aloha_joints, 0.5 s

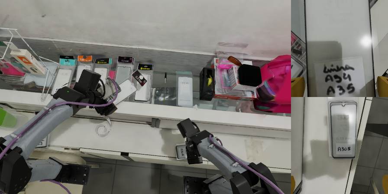R joints 30 84 31 -39 12 111, 169 -249 -18, 6 -20 -98, -99 -17 -3, 93. L joints -21 87 61 -38 12 25, 318 153 113, 32 -35 -88, -75 -66 -1, 74. Camera 54 -26 879, 36 2 -93, 10 -99 1
[-0.362, 1.516, 1.057, -0.666, 0.214, 0.442, 0.80, 0.523, 1.469, 0.534, -0.682, 0.203, 1.935, 1.00]

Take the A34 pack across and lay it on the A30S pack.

[-0.518, 1.593, 1.135, -0.680, 0.275, 0.517, 0.73, 0.491, 1.290, 0.730, -1.075, 0.162, 1.853, 1.00]
